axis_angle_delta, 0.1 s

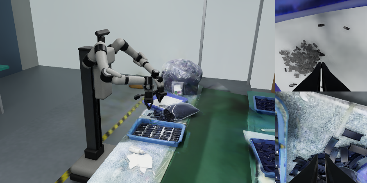R 423 -118 94, 4 1 -100, -27 96 0, 11. L 436 154 45, -2 0 -100, -82 57 1, 2. Camera 906 -1720 836, -32 88 -34, 94 34 0

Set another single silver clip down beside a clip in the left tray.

right position: -0.2 3.8 0.3; rotation: -0.45 0.31 0.84 1.5; gripper: 1.2
left position: -1.9 -1.2 0.1; rotation: 0.00 -0.03 -1.00 16.5; gripper: 0.1
